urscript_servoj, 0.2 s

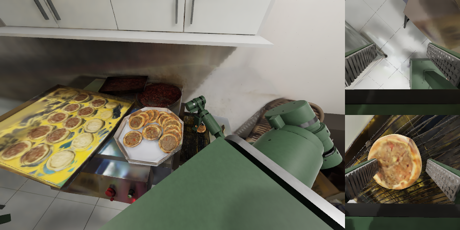R joints 125 -91 96 74 -15 -106 -19, 463 -581 12, 3 -18 -98, -17 97 -18, 83. L joints -119 -82 109 -140 -22 147 -36, 446 430 268, 30 -2 -95, -1 -100 2, 85. Torso joints 337. Base. Head -36 45. Camera 99 -35 792, 57 -42 -71, -59 -81 0
servoj([2.1876, -1.5920, 1.6815, 1.2893, -0.2701, -1.8447, -0.3347]) # right
rq_move(5) # right
servoj([-2.0780, -1.4398, 1.9071, -2.4520, -0.3838, 2.5598, -0.6368]) # left
rq_move(0) # left
set_torso([0.337])
set_base([0.000, 0.000, 0.0000])
set_head([-0.6265, 0.7834])

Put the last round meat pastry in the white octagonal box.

servoj([2.2699, -1.6259, 1.7363, 1.1781, -0.3490, -1.8548, -0.0743]) # right
rq_move(0) # right
set_base([0.000, 0.000, 0.0002])
